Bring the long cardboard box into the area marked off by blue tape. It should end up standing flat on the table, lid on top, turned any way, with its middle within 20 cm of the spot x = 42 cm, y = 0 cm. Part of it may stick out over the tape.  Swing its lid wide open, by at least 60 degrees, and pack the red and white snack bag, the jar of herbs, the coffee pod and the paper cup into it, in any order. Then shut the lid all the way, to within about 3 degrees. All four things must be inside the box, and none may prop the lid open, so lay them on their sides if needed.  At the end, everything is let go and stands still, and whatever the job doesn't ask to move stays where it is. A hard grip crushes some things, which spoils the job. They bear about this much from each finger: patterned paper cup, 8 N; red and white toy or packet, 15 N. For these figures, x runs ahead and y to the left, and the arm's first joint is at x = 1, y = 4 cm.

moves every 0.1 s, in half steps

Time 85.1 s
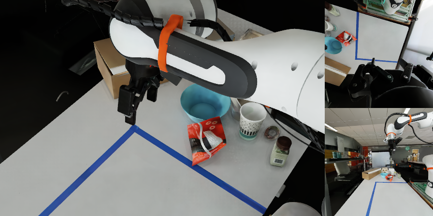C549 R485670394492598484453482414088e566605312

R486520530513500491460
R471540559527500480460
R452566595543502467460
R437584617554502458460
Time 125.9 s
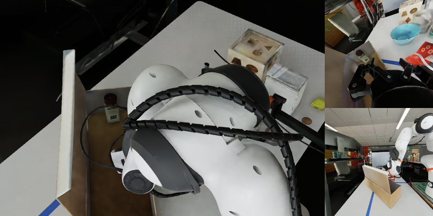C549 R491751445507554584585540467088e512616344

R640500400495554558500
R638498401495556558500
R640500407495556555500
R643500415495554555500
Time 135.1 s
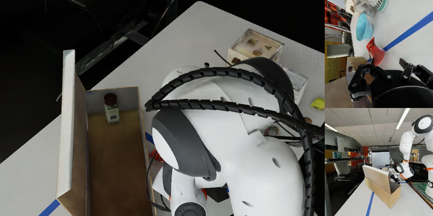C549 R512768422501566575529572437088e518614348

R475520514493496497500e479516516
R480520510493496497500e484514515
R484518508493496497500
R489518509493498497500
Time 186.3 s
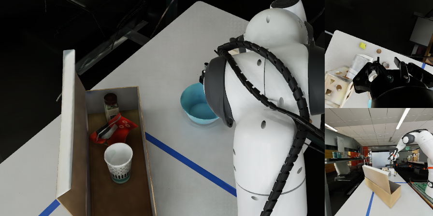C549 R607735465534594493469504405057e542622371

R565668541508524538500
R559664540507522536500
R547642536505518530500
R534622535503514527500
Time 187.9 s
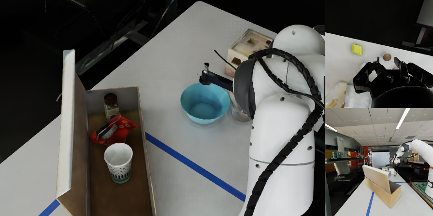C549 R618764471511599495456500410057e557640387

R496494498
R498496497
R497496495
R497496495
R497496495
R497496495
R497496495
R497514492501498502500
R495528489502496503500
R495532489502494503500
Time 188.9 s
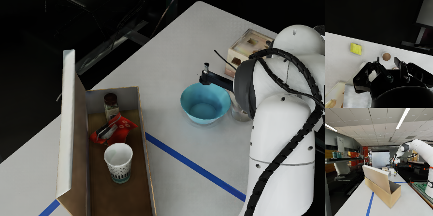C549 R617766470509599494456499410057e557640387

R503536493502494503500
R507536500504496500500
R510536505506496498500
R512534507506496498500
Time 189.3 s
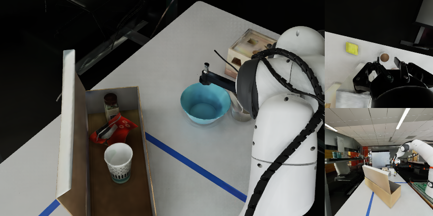C549 R617768469507600493457497410057e559640387

R513536509505496497500
R513536509505496497500
R514536510505498497500
R514536510505498497500
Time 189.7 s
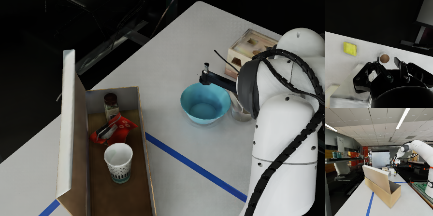C549 R616771468507600494457497410057e559642387

R515532512505498497500
R515526512504496495500
R516522514504496495500
R514518515504496495500
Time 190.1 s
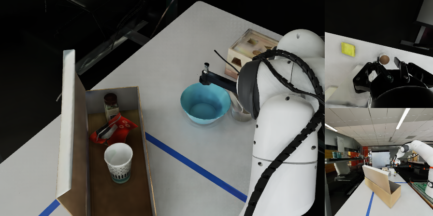C549 R616773468507600493457497410057e559642388

R514518515505496497500
R514518515505496497500
R513516513
R511512510
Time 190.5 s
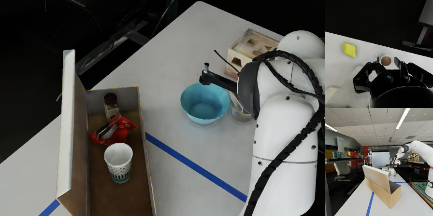C549 R618774469508600495458499409057e560644388

R505506508
R502500506
R499498503
hold
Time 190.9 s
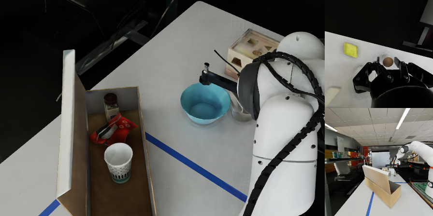C549 R618775470508600496459500409057e560645389

hold
hold
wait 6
R498498497500500500465
R498498497500500500465
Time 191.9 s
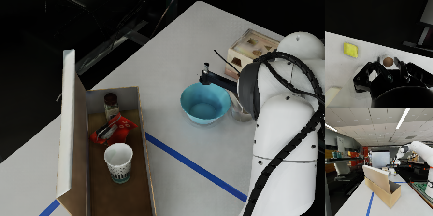C549 R619775470508600496458500409055e560645389

R498498497500500500468
R498498497500500500478
R498498497500500500488
R498498497500500500490
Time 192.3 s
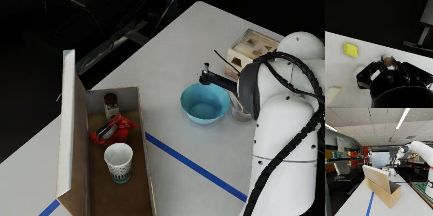C549 R618775470508600496458500409033e560645389

R498498497500500500490
R498498497500500500490
hold
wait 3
R497482502
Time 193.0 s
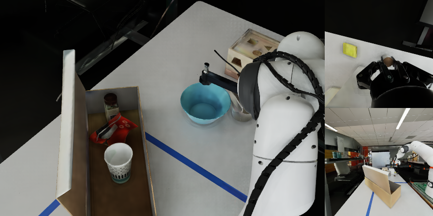C549 R618775469508600496458500409033e560644389

R494466506
R496468505
R496474500
R497486495
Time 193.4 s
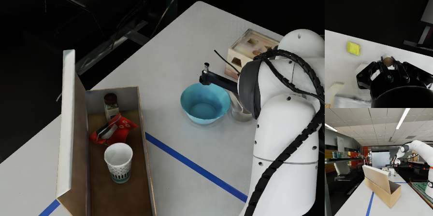C549 R618771471508600498458501409033e560642388

R498494494
R500498493
R501498494
R502498496
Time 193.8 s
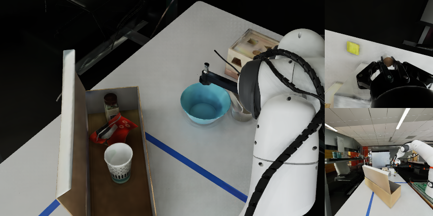C549 R617771470508600497459501409033e560642387

R502498496
R503498498
R503496501
R503496501
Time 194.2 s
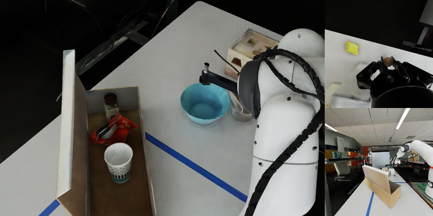C549 R617771470508600496459500409033e560642387

R504498502
R502498503
R502500503
hold
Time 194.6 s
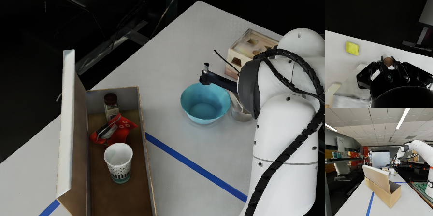C549 R617771470508600496459500409033e560641387

hold
hold
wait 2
R486466497499492503490
R471430492500484507490
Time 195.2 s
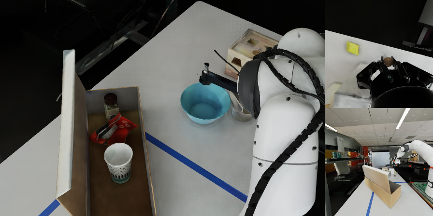C549 R617769470508600496459499409033e559640386

R454382487502476511490
R438344481503468515490
R424326471505462518490
R417320463504460521490
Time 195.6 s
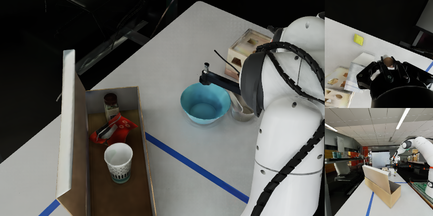C549 R612753471505600496469498405033e558632380

R414324458504458521490
R415330457504458521490
R416336459506458520490
R419340459506456520490
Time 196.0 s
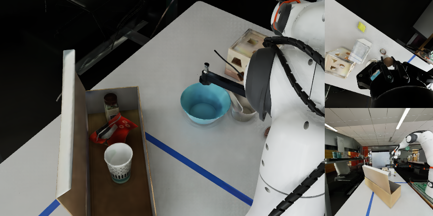C549 R600723467495600497490497401033e556618365

R412346457506452517490
R405354456507450515490
R388370448510442508490
R375386443511436502490
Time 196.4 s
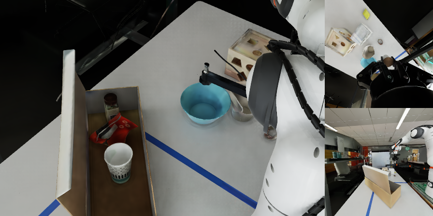C549 R587700462490599497513499401033e554610352

R356416429514430496490
R344438420518428491490
R335466411519426485490
R335486407524424482490
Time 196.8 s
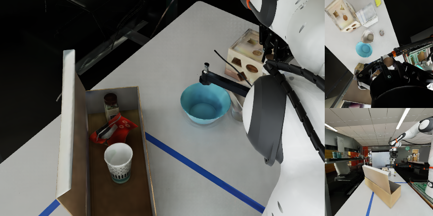C549 R565689452496600499545501411033e550604335

R336500408527424480490
R338508407529424479490
R339514406527424480490
R340516408529424482490
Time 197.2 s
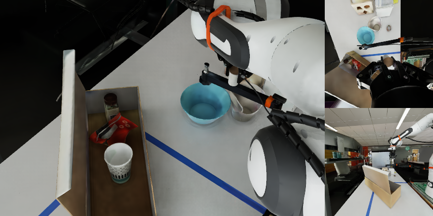C549 R540689440506599508573501432033e549603317

R345530412525426484490
R350540416524428485490
R367556424520436490490
R381564434515444493490
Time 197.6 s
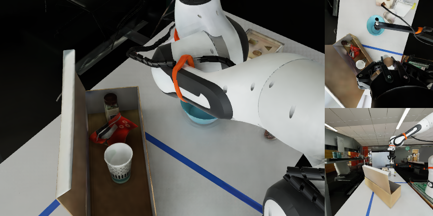C549 R520693429510598518590499456033e551604306

R397574443509452496490
R404580450508456497490
R411590458504460500490
R413598461501464502490
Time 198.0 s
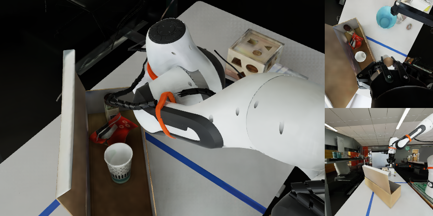C549 R504705419509597522597496476033e552604305

R418606465498468504490
R420612468496470505490
R419614471496472505490
R418616469496472505490
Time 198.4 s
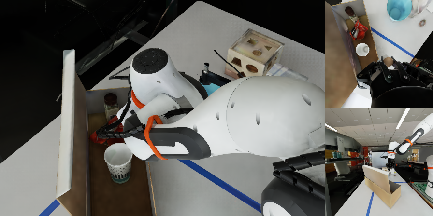C549 R494721413506598519599496488033e549603313

R418616469494472506490
R417616468494474506490
R417616468493474504490
R417616468493474504490
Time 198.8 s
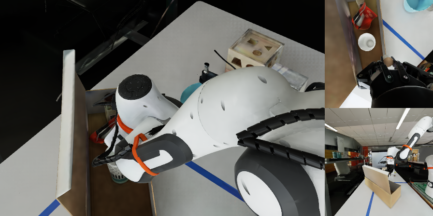C549 R485735408504599516600496498033e543603323

R416616469494474506490
R414616470493476507490
R412614471493478507490
R412614474493478507490
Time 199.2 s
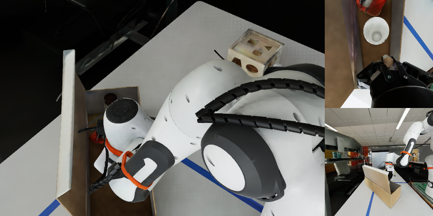C549 R475753401502599512599497511033e532606337

R423606481494482506490
R434598486496486505490
R451586494499490506490
R462574501500494507490
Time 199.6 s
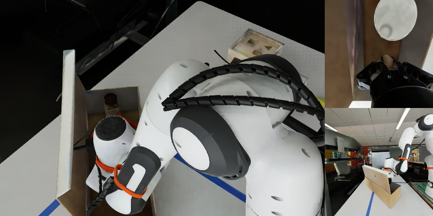C549 R469766398501600509598497518033e523612348

R474558505502498506490
R480544506502498506490
R480528506502498506490
R479514504503498508490
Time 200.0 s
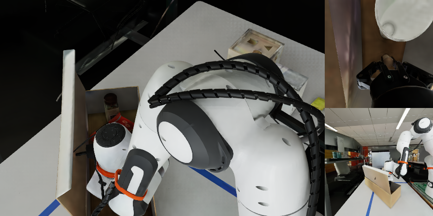C549 R468773399502600508598497518033e519616352

R479506501503498508490
R481502500503498508490
R481502500503498508490
R483502499503498508490
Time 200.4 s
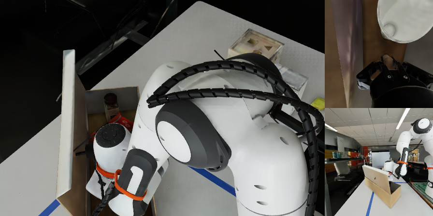C549 R467773399500600508598498519033e518616353

R487502499
R493502497
hold
hold
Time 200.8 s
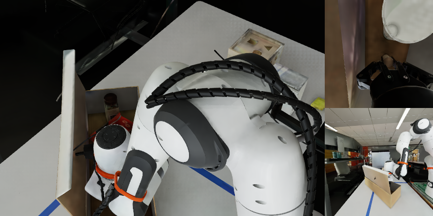C549 R465773399498600509598500519033e518617353

hold
hold
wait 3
R502498499500500500517
R501498502500500500517
